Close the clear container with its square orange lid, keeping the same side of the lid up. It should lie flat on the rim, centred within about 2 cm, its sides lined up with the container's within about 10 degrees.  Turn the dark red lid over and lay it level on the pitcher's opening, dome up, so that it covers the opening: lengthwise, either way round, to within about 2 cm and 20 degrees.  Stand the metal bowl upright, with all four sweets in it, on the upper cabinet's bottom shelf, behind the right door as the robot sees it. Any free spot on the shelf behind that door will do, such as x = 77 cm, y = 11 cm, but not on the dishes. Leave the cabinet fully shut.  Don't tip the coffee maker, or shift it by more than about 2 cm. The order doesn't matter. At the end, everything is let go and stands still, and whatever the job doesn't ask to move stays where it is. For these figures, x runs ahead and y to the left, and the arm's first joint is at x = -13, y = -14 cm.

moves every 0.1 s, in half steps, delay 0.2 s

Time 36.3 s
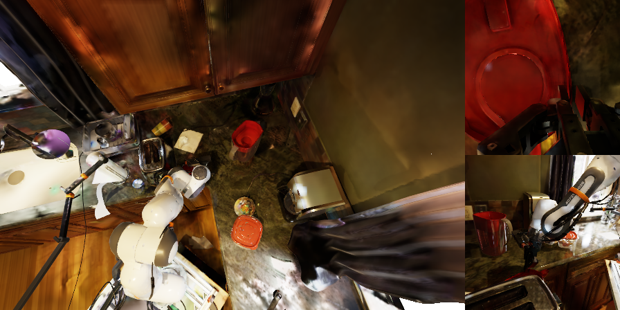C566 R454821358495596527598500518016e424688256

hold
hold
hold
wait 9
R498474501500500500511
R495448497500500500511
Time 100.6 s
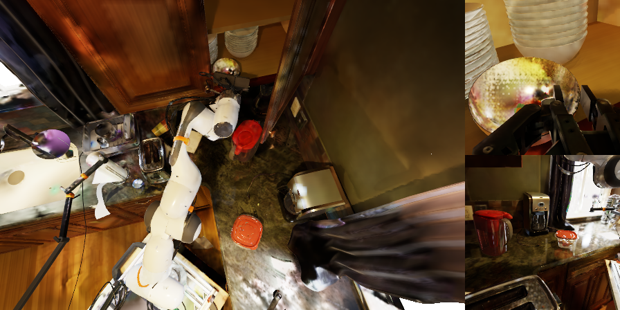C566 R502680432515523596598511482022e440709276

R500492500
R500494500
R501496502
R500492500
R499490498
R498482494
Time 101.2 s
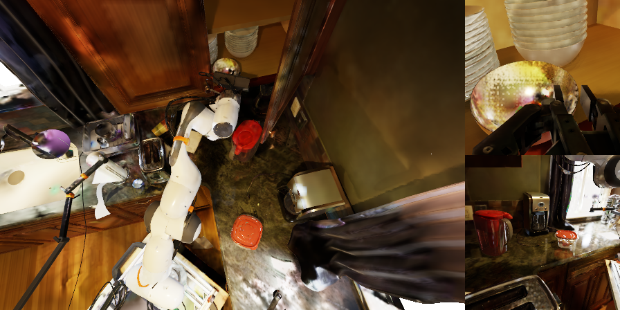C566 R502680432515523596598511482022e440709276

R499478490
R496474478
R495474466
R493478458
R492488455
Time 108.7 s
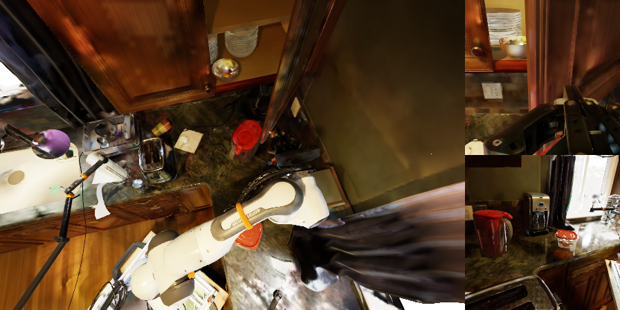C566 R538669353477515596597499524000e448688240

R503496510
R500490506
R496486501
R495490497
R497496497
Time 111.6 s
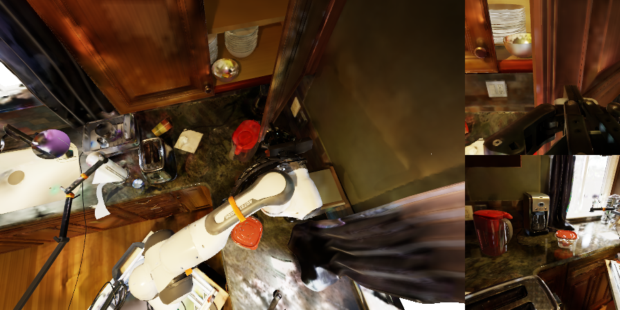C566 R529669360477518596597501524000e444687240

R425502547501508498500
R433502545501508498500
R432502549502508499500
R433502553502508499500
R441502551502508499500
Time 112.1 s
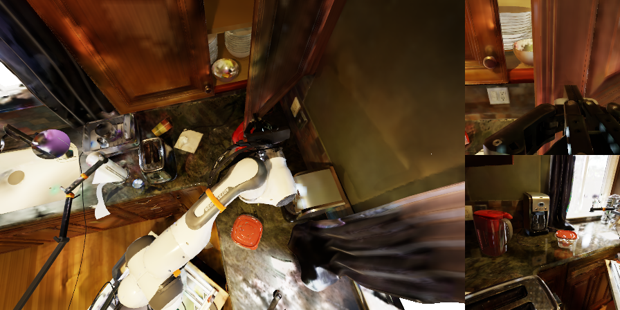C566 R516669369480518596598501521000e436683236

R443500557499508498500
R444498562499508498500
R452496560500508500500
R453496566501508502500
R454496570499510504500
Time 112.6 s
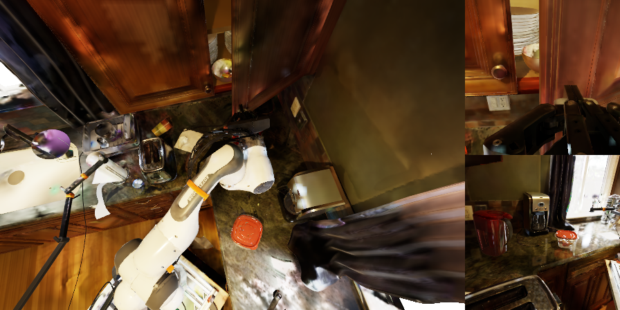C566 R504670380483517597599499517000e431682236

R462496568499510504500
R465496578499510504500
R469496587499510504500
R477496587501510504500
R485492591501508504500
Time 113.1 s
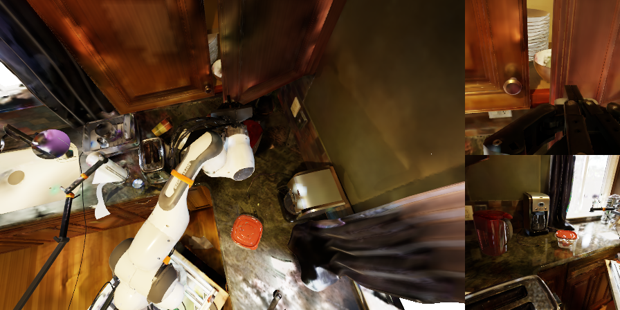C566 R492670391487518598599499513000e429682238

R492490587501508504500
R501488581501508504500
R506486571503508503500
R508486562503508503500
R510486555503508503500
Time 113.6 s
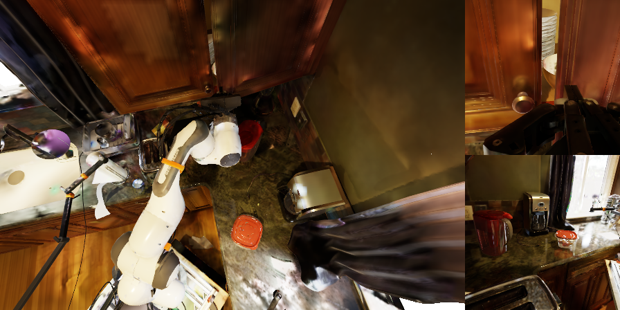C566 R485671403490519598599498511000e429684245

R513486548503506505500
R512486544503506505500
R513486542503506505500
R514488538503506503500
R514488538503504503500
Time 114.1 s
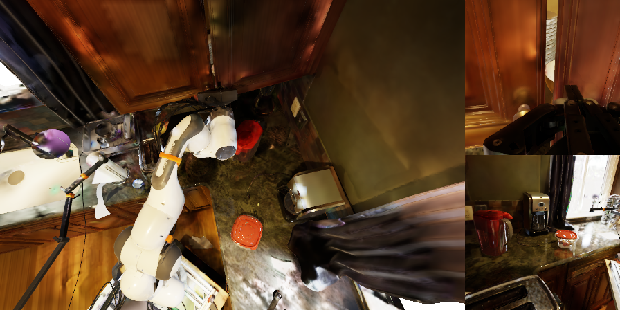C566 R483671409492519598600498509000e429686250

R512490538503504505500
R515490533503504505500
R516490529503504505500
R517490525503504503500
R516490523503504503500
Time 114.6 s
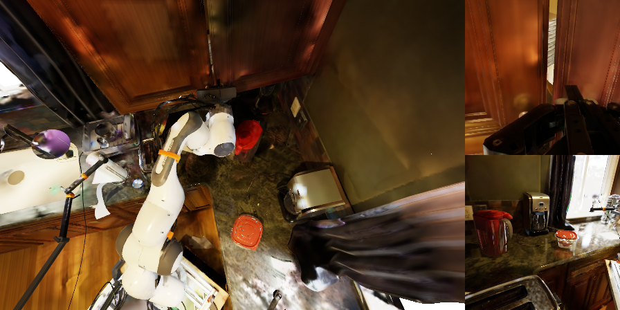C566 R482671412492519598600498508000e429687252

R518490520503504503500
R518490520503504505500
R519490518503504503500
R520490513
R522490506
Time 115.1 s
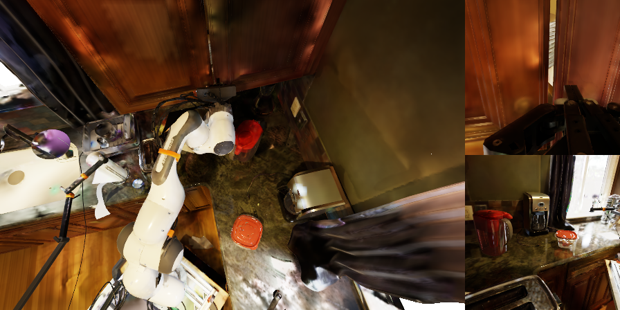C566 R482670413492518598600500508000e430688253

R525490500
R525490493
R527490491502506499500
R527490491502506499500
R531490477502506499500
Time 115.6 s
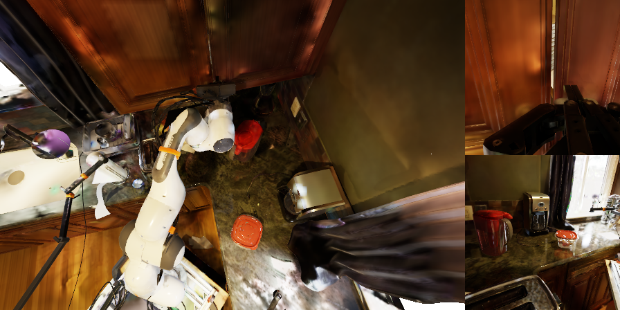C566 R481670416491518598600500509000e430689255

R533490462502506499500
R532496434502516499540
R528500404502526499540
R521502401502524499540
R484512399498520501540
R460518405496518499540
R452524411496518499540
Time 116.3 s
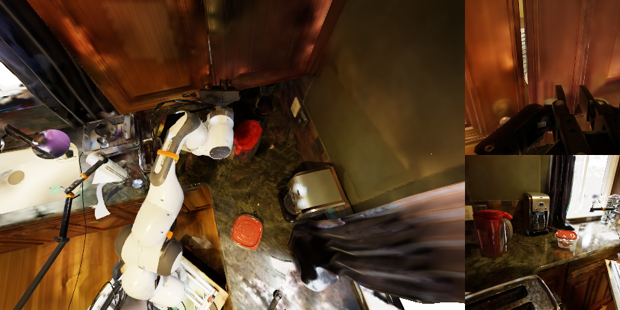C566 R489669409504516599600501495023e428686250

R449528418494516502540
R458528426494512502540
R464528433494510502532
R470526440494508502524
R473524445494506502516
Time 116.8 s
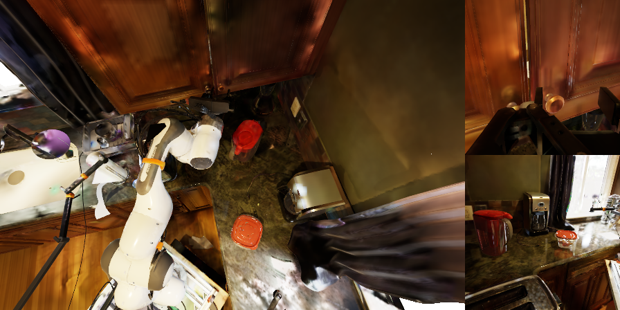C566 R486669399518515597598500482062e424682241

R472522449494506502508
R472522449496504501500
R473522451496504501500
R474520457
R476518463
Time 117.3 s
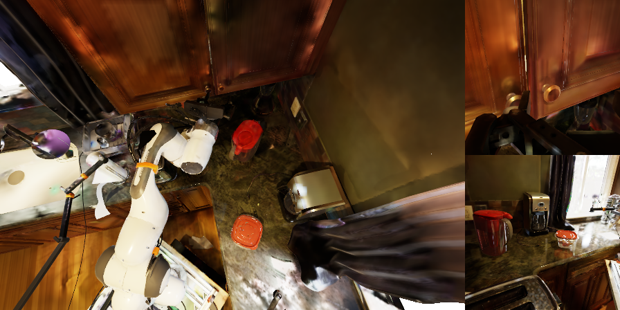C566 R485671395524515596597500475083e422681237

R479516468
R482514470
R482514472
R482514472
R483514475
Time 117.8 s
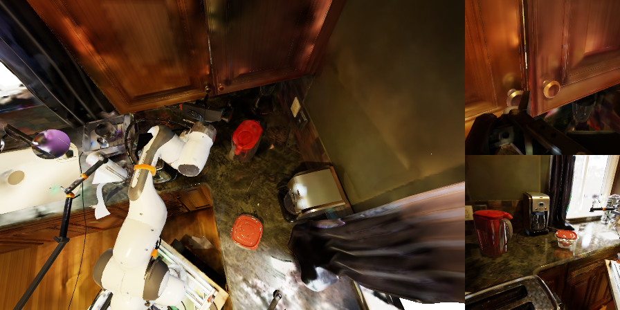C566 R484671393526515595597500474083e421680234

R485514481
R489514490
R495512497
R499508504
R500504506
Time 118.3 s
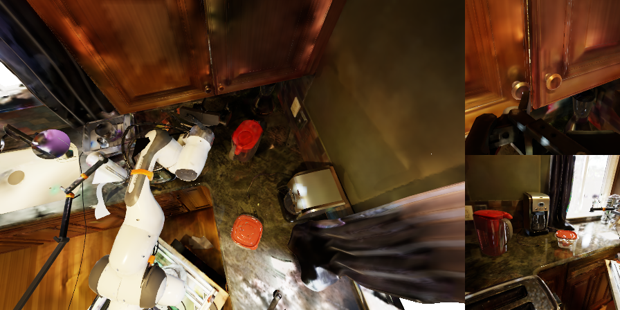C566 R482672389525516595597500474083e420679230

R502500508
R502496506
R503496505
R503496505
R503494505
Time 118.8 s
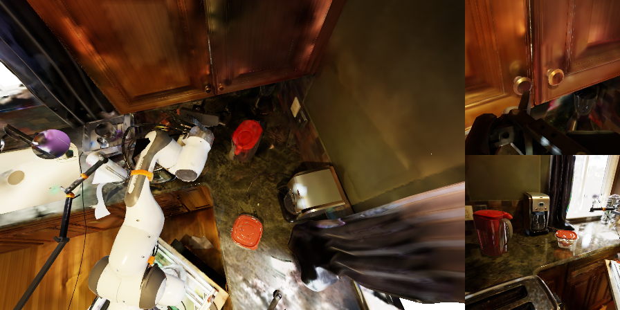C566 R481674389524517595597500475083e420679230

R505494505
R505494505
R505496505
R503498505
R503500505
R502500506
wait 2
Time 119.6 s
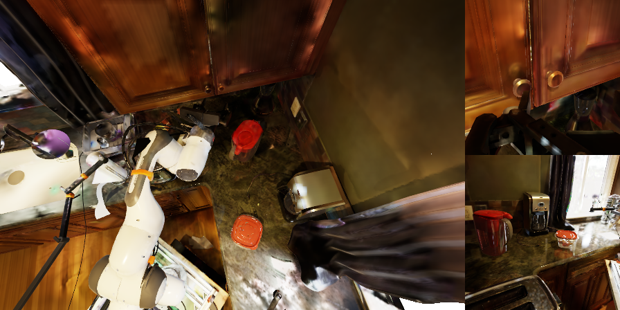C566 R481673389524517595597500475083e420679230

hold
hold
hold
hold
hold
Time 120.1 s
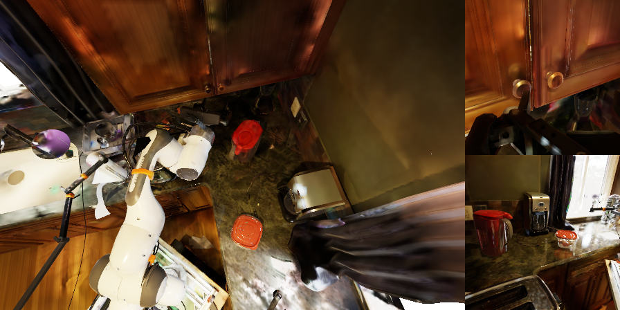C566 R482673390524517595597500475083e420679231

hold
hold
hold
hold
hold
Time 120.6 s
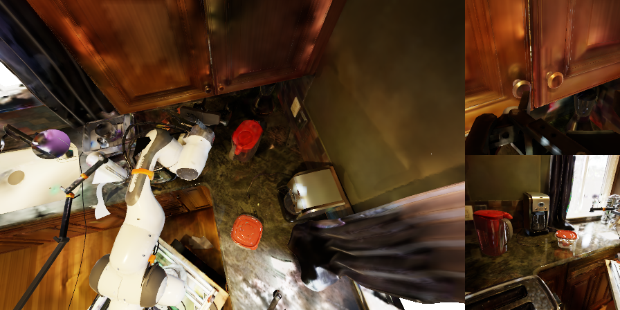C566 R482673390524517595597500475083e420679231

hold
hold
hold
hold
hold
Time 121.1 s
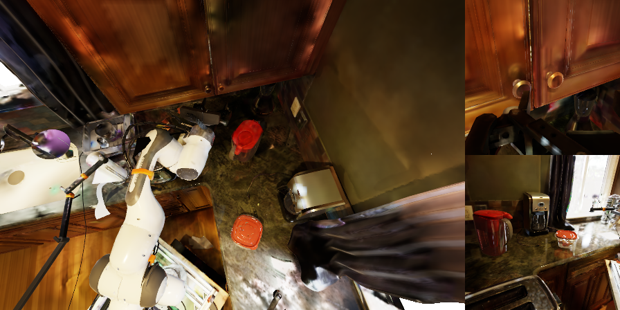C566 R482673390524517595597500475083e420679231

done
